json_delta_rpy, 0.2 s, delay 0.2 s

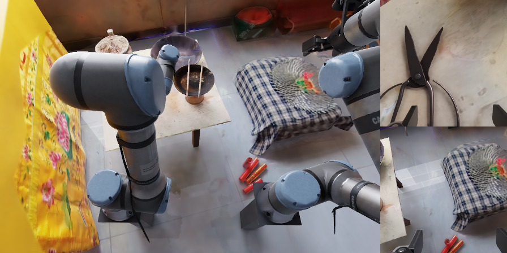R 371 -365 424, 50 1 -87, -1 -100 -2, 88. L 493 241 45, 5 40 -91, 93 -35 -10, 88. Camera -182 25 918, 50 1 -87, 2 -100 -1

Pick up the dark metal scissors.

{"left": {"position": {"x": 0.3, "y": -0.3, "z": -0.2}}}
